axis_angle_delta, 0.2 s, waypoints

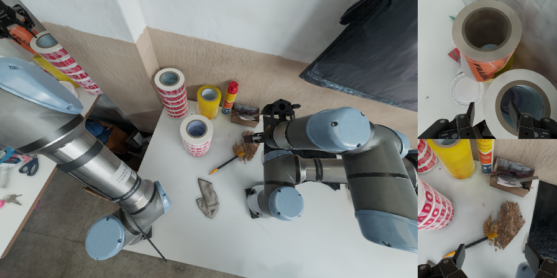R 249 -247 270, 34 0 -94, 0 -100 0, 87. L 762 623 353, 27 23 -94, 64 -77 0, 55. Camera 77 7 751, 37 -12 -92, -15 -99 7

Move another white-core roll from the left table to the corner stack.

right position: 0.0 0.0 0.0; gripper: 8.7
left position: 0.1 -0.1 -1.6; rotation: 0.06 0.99 -0.08 0.1; gripper: 5.5
